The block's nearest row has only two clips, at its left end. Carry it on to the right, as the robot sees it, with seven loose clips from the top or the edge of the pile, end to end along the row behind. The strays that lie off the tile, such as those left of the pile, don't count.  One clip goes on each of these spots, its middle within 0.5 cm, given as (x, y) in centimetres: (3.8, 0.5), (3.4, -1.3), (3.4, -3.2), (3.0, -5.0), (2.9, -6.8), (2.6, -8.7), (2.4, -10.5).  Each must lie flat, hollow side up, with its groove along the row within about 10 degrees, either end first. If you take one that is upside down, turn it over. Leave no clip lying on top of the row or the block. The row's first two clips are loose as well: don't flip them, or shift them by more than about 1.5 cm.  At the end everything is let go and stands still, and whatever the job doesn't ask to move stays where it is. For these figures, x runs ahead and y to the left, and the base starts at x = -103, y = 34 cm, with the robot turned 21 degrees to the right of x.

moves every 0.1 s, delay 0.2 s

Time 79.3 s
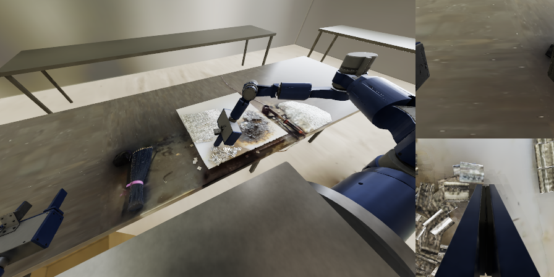C550 R512639359465594494481499598000e607552351 L368615284460535584591502542086e341575179 E475550

R501500506
R502500505
R502500504
R501500504
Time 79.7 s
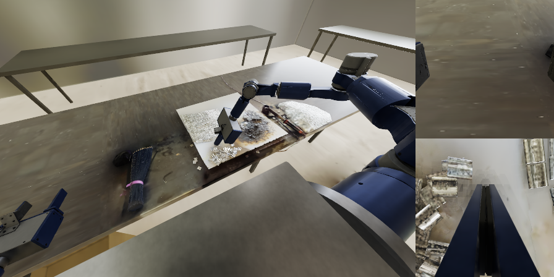C550 R512639361465594494481499598000e607553351 L368615284460535584591502542086e341575179 E475550

R501500505
R502501505
R501500502
hold
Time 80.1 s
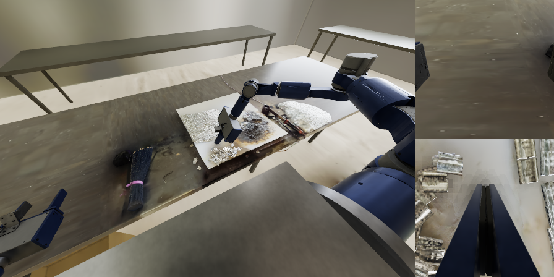C550 R512639363465594494481499598000e608553351 L368615284460535584591502542086e341575179 E475550

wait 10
R500496500
R500492500
R501487500501500494540
R501484501502501489540
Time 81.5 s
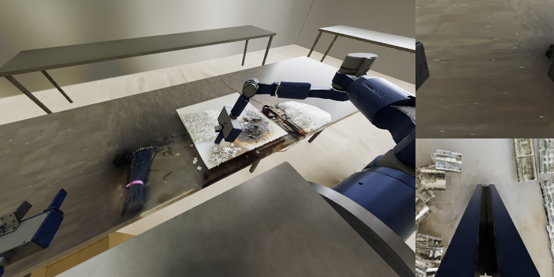C550 R513639363466594494481499598000e607552351 L368615284460535584591502542086e341575179 E475550

R500483500503500487540
R503485499503500485540
R503493498503500487530
R503500497502500490511
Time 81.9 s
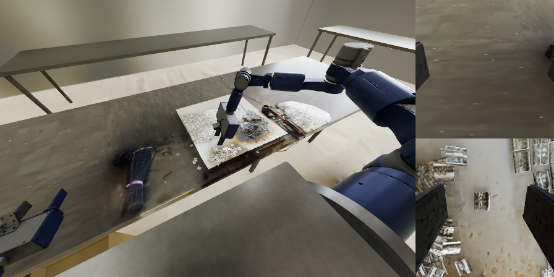C550 R515632362485599497482500598075e597546353 L368615284460535584591502542086e341575179 E475550

R504502497501500491500
R502501498501500494500
R500502500
R500503500
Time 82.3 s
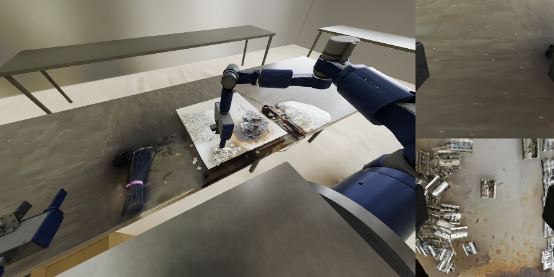C550 R516633361498600500482500598085e588544354 L368615284460535584591502542086e341575179 E475550

R500504500
R500503500
hold
hold
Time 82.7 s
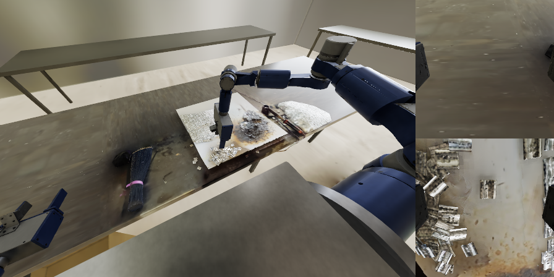C550 R516634362498600500482499598085e587544354 L368615284460535584591502542086e341575179 E475550

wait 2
R499501501500500499495
R499503501500500499495
R499504501500500500489
R499503501500500500489
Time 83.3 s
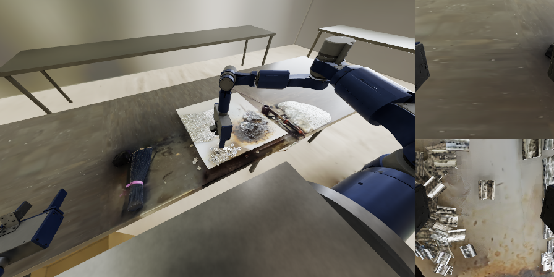C550 R516635362499600500482500598082e586545354 L368615284460535584591502542086e341575179 E475550

R499503500500500500489
R499503500500500500489
R500504500500500500489
R499502500500500500489
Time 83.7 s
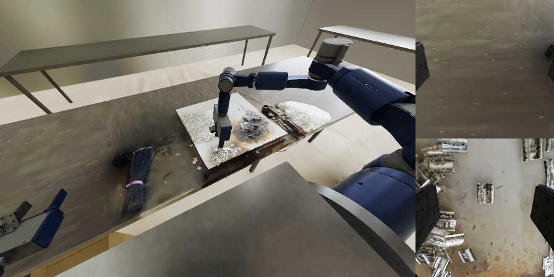C550 R516636362499600500483499598065e586545355 L368615284460535584591502542086e341575179 E475550

R499502500500499500489
R500504500500499500489
R500503501500500500489
R500503500500500500489
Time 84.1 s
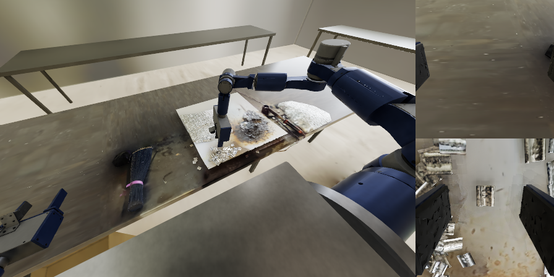C550 R515638362499600500483499598046e585546355 L368615284460535584591502542086e341575179 E475550

R500504500500500500489
R500503500500500500489
R500503500500500500491
R500502500500500500495
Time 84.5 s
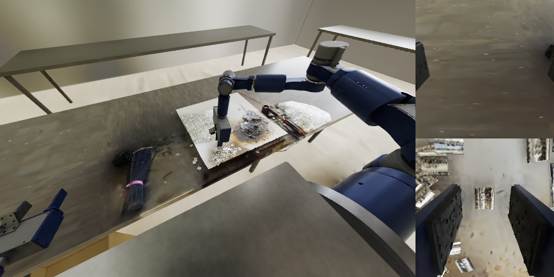C550 R515639362499600500483499598031e585547355 L368615284460535584591502542086e341575179 E475550

R500501500
R500502500
hold
R500501500
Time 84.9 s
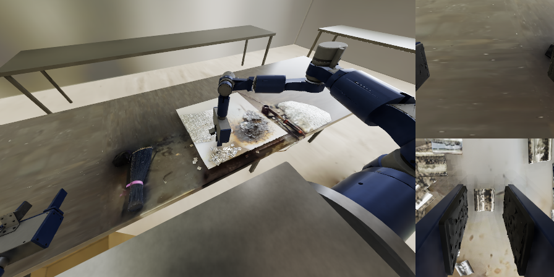C550 R515640362499600500483499598025e585547355 L368615284460535584591502542086e341575179 E475550

R500502500
R500502500
R500502500
R500500500
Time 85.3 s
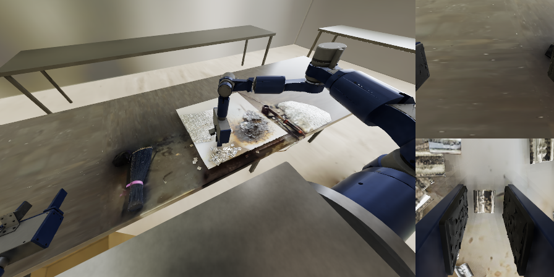C550 R515641362499600500483499598025e585548355 L368615284460535584591502542086e341575179 E475550

R500500500
R500500500
R500498500
R501498500
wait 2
R499500500
R500500500500500500495
R500500500500500500495
R500500500500500500489
R500500500500500500489
R500500500500500500492
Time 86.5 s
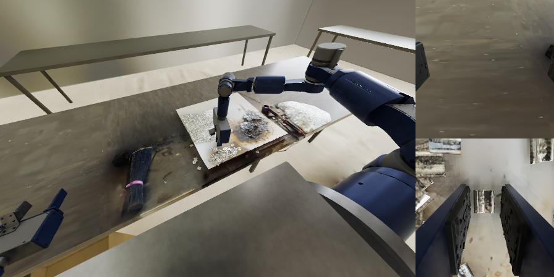C550 R515641362499600500483499598015e585548355 L368615284460535584591502542086e341575179 E475550

R500500500500500500493
R500500500500500500494
R500500500500500500495
R500500500500500500495
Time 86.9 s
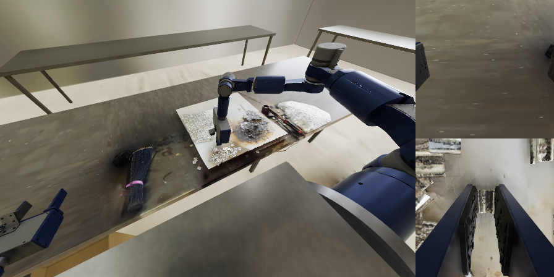C550 R515641362499600500483499598012e585548355 L368615284460535584591502542086e341575179 E475550

R500499500500500500505
hold
hold
hold
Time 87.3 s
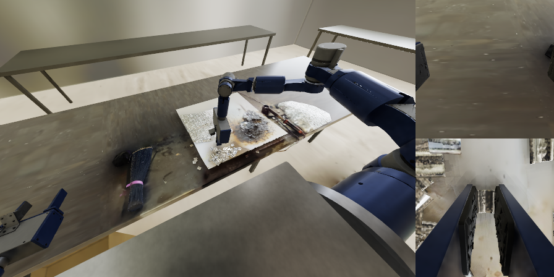C550 R515641362499600500483499598012e585548355 L368615284460535584591502542086e341575179 E475550

R500496500
R500492500
R500486501500498500500
R499482501500496500500
R499486508500495500500
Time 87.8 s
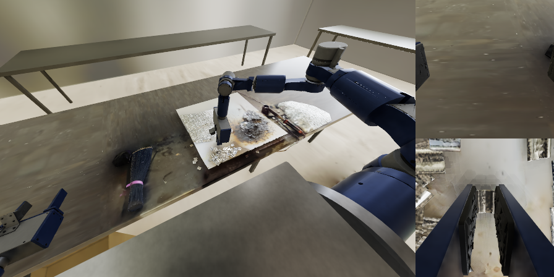C550 R516638363500600501482499598012e585547355 L368615284460535584591502542086e341575179 E475550

R499490514500495500500
R499495508
R497500507500497500500
R497502510500495500500
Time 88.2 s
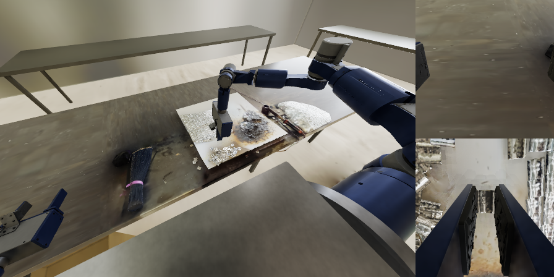C550 R516634366500600501476499597012e585545354 L368615284460535584591502542086e341575179 E475550

R498501507
R497503504500497500500
R495505503500496500500
R496504502500497500500
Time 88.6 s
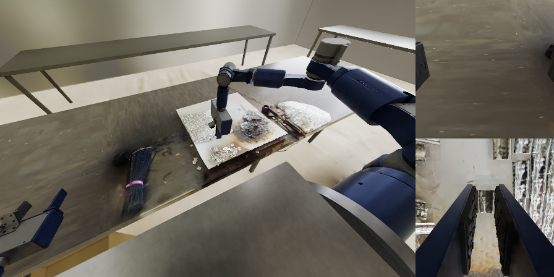C550 R514634369500600500470499596012e584545355 L368615284460535584591502542086e341575179 E475550

R497503501
R497503501
R497503501
R499502500
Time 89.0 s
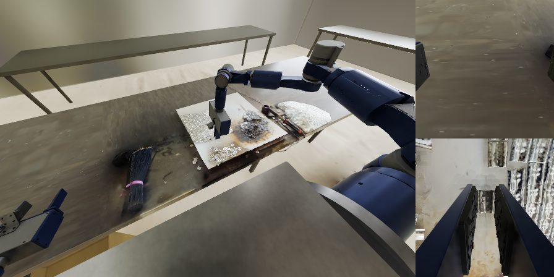C550 R513636370500600501467499594012e582547355 L368615284460535584591502542086e341575179 E475550

R498502501
R497503501
R498502500
hold
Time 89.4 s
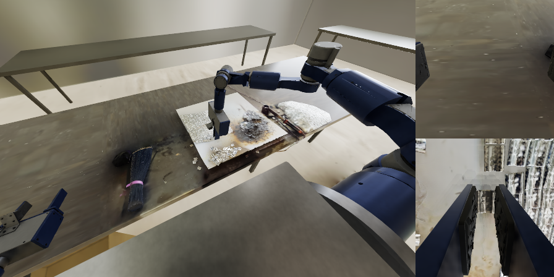C550 R512637370500600501467499594012e581547355 L368615284460535584591502542086e341575179 E475550

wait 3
R498501501
R497502501
R497502500
R497502500
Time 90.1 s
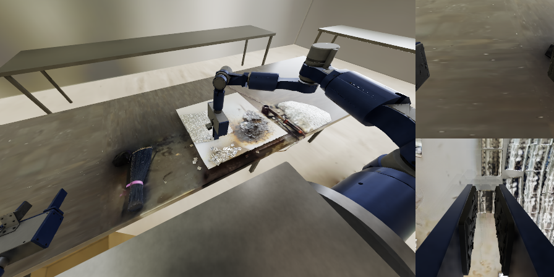C550 R511638370500600501467499594012e580548355 L368615284460535584591502542086e341575179 E475550

R497502501
R498502501
R499502500
R498501500
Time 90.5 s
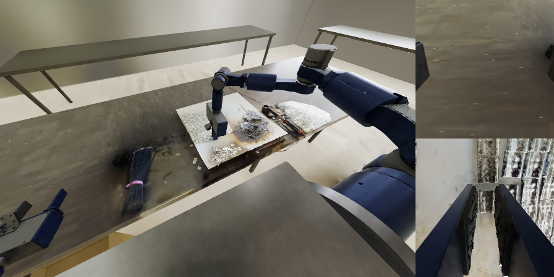C550 R510639371500600501467499594012e578549355 L368615284460535584591502542086e341575179 E475550

R498501501
hold
hold
hold
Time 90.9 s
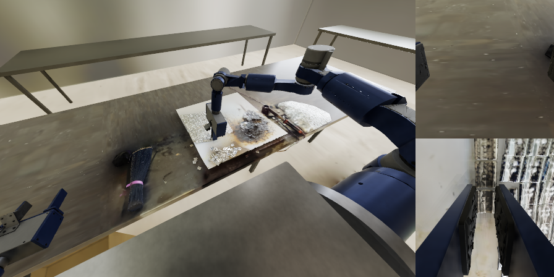C550 R509640371500600501467499594012e578549355 L368615284460535584591502542086e341575179 E475550

hold
hold
R500500500500500500514
R500500500500500500507
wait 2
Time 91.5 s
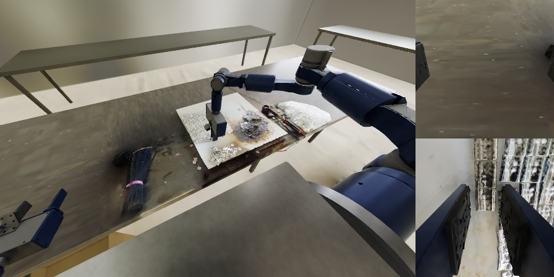C550 R509640371500600501467499594021e578549355 L368615284460535584591502542086e341575179 E475550

hold
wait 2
R500495500500499500500
R500491500500497500500
R500491500500490500540
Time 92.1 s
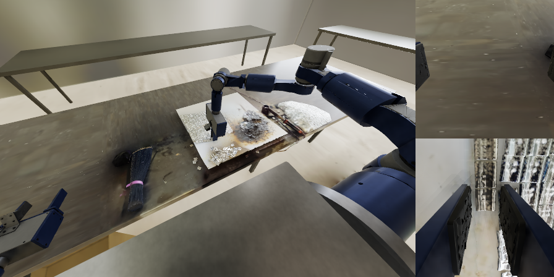C550 R509639371500600500466500594020e578549355 L368615284460535584591502542086e341575179 E475550

R500491500500484500540
R500489499500483500540
R500488498500483500527
R500488494500483500508
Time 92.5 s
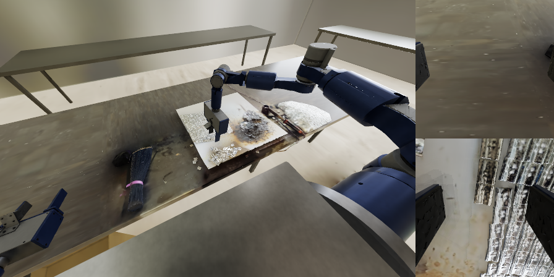C550 R509635371500600501447499585078e578547354 L368615284460535584591502542086e341575179 E475550

R500488490500483500500
R500491487500483500500
R500494485500482500500
R501497485500482500500
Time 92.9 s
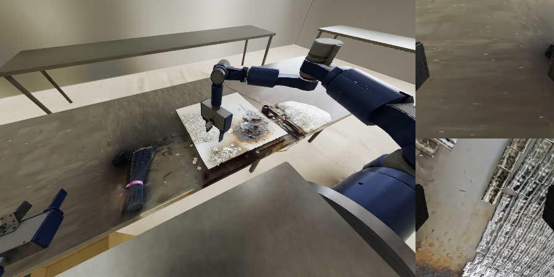C550 R509631367500600501427499568085e579545354 L368615284460535584591502542086e341575179 E475550

R501499486500483500500
R500500487500483500500
R500500489500483500500
R501500490500483500500
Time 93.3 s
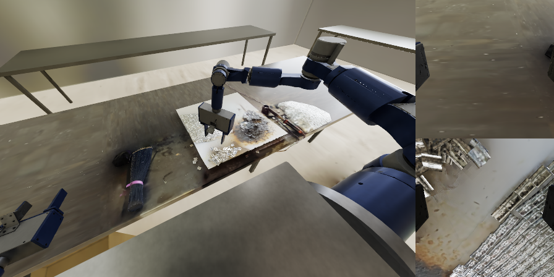C550 R509630361500600501411499545085e580545354 L368615284460535584591502542086e341575179 E475550

R500500490500482500500
R500500491500482500500
R500501492500483500500
R500502493500483500500
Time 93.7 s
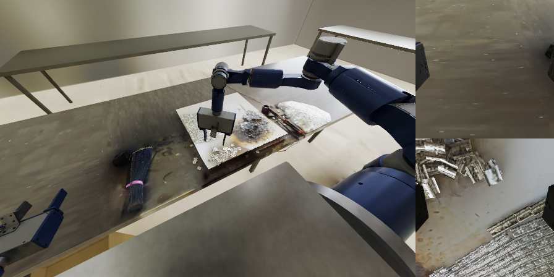C550 R509630356499600500402499518085e580545354 L368615284460535584591502542086e341575179 E475550

R500502494500483500500
R501501497500490500500
R501502498500490500500
R500503498500486500500
